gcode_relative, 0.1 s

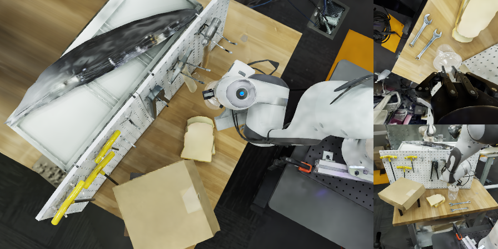R 514 56 155, 18 -19 -96, 74 67 0, 26. Camera 461 383 1410, 7 -14 -99, -88 -48 0

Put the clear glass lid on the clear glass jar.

G91 G1 X-0.4 Y-0.1 Z-0.5 A0.0 B0.0 C0.0 S0.0
